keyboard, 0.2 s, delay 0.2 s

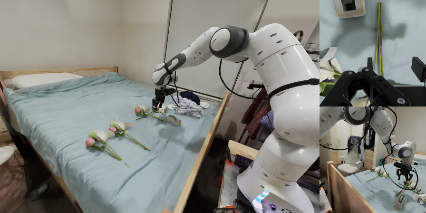R 28 413 862, 0 100 -1, -57 -1 -82, 64. Camera 537, 4 42 91, 100 -10 0

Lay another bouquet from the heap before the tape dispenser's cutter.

-
